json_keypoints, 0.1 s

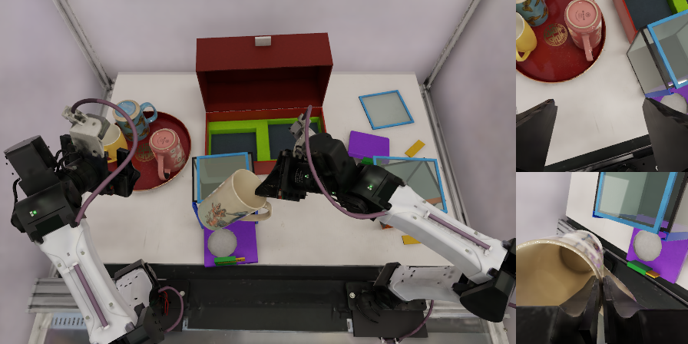R 173 13 285, 39 75 -53, 25 -64 -73, 6. L 203 323 321, 80 -24 -54, -27 -96 2, 86. Camera -174 9 981, 49 2 -87, 1 -100 -1
{"right": {"points": [126.4, -77.6, 348.3, 169.4, 21.3, 294.0, 175.9, 4.7, 275.2]}, "left": {"points": [106.8, 351.9, 386.7, 189.1, 272.4, 322.5, 217.7, 374.4, 320.3]}}

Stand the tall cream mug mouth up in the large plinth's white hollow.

{"right": {"points": [107.8, -30.7, 339.8, 148.7, 42.2, 253.1, 157.5, 25.3, 245.4]}, "left": {"points": [117.4, 363.4, 373.8, 199.0, 287.4, 304.7, 226.0, 389.8, 305.0]}}
